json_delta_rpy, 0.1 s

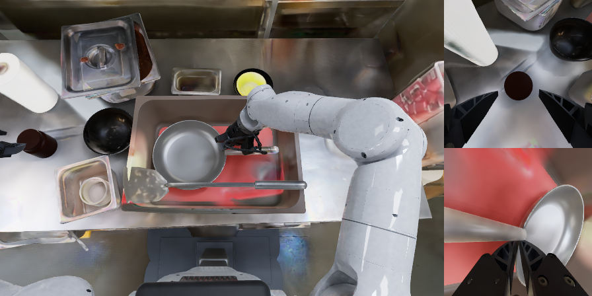R 415 -30 42, -18 45 -87, -33 81 49, 3. L 404 617 137, 36 -21 -91, -50 -87 0, 89. Camera 136 -13 857, 32 -2 -95, 0 -100 2

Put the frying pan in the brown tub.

{"right": {"position": {"x": -0.3, "y": 1.4, "z": 1.2}, "rotation": {"roll": 0.3, "pitch": 0.0, "yaw": -0.1}, "grip": 0.40}, "left": {"grip": 1.00}}
